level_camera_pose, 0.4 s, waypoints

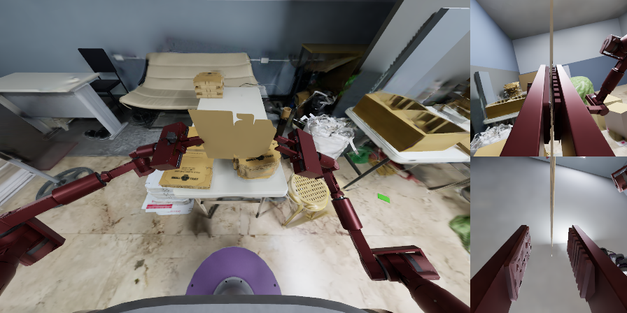R 141 295 295, -88 -47 -7, -4 21 -98, 28. L -111 288 302, 92 -36 -12, -4 22 -97, 1. Camera 637, 1 77 63, 100 -1 0
R535574324412453493496521402028 L472572326592464488496522403001

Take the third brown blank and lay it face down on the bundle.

L468563319574433490495509401000
